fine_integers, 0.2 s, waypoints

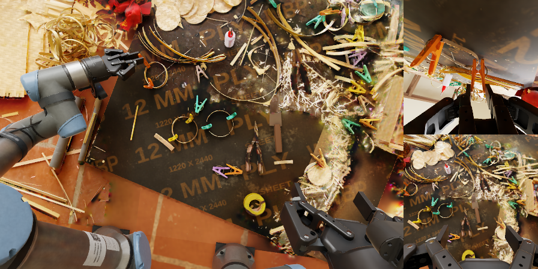R 374 -287 422, 48 -1 -88, -1 -100 1, 88. L 670 170 61, 50 -71 -50, 66 69 -31, 25. Camera 438 -109 763, 0 6 -100, 11 -99 -6
37386,-28705,42164,30346,-103,7747,8753,66969,17039,6070,6344,21055,-7796,2516

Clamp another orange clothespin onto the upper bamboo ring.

37387,-28706,42165,30346,-102,7747,8760,66814,16994,5692,6342,21061,-7799,3067
